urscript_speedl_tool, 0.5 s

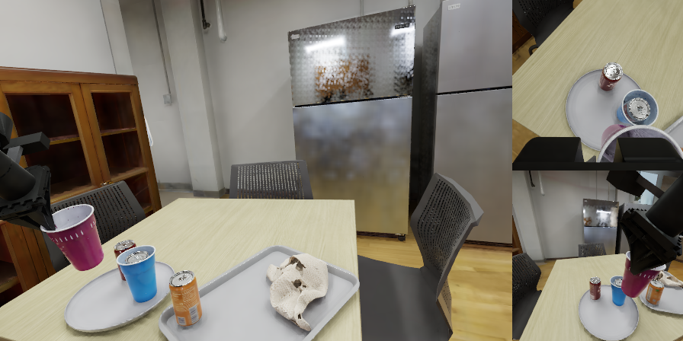R -436 194 495, -3 76 65, 98 -12 18, 5. Camera 453, -3 23 97, 99 11 0

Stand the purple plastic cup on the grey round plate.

speedl(in_tool([0.013, -0.042, 0.108, 0.09, -0.02, -0.10]), a=5)
rq_move(242)
